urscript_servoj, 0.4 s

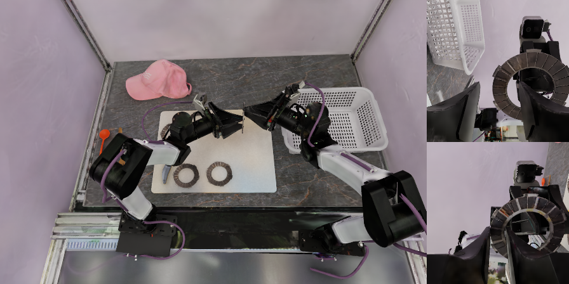R joints 25 85 44 42 -35 86, 315 -12 278, 48 88 3, 7 0 -100, 19. L joints -26 96 34 63 32 -86, 320 18 200, 53 -85 1, -6 -2 100, 48. Camera -133 5 945, 44 10 -89, 11 -99 -6
servoj([0.4301, 1.4819, 0.7729, 0.7282, -0.6161, 1.5095]) # right
rq_move(196) # right
servoj([-0.4501, 1.6722, 0.5911, 1.0935, 0.5669, -1.5052]) # left
rq_move(106) # left

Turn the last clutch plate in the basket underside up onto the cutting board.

servoj([0.4302, 1.4819, 0.7729, 0.7267, -0.6161, 1.5086]) # right
rq_move(255) # right
servoj([-0.4502, 1.6722, 0.5913, 1.0949, 0.5673, -1.5063]) # left
rq_move(242) # left
